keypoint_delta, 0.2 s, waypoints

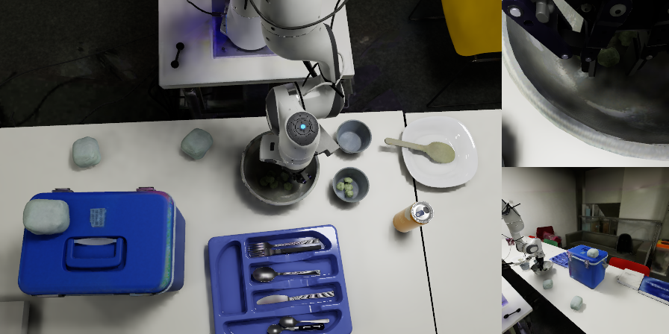R 102 1220 344, 0 100 0, -63 0 78, 35. Camera 1248, -1 96 28, 100 1 0

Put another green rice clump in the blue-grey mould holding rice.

R500508500502501496497500503
